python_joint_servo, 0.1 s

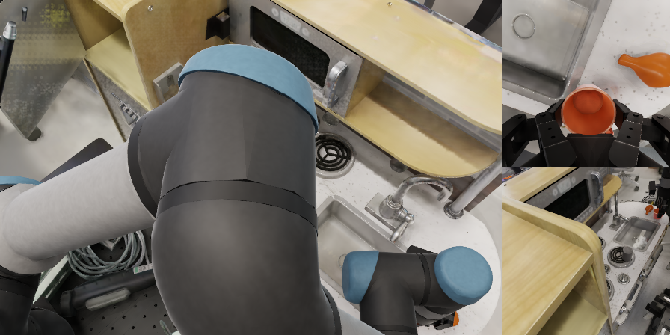R joints -227 -38 98 -149 -90 -72, 531 -372 49, 0 0 -100, 43 -90 0, 53. Camera 202 -289 921, 34 36 -87, 72 -69 0
arm.servo_j([-3.961, -0.670, 1.703, -2.602, -1.572, -1.263])
arm.gripper.move(0.053)

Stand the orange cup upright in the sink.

arm.servo_j([-3.912, -0.723, 1.723, -2.572, -1.571, -1.190])
arm.gripper.move(0.013)
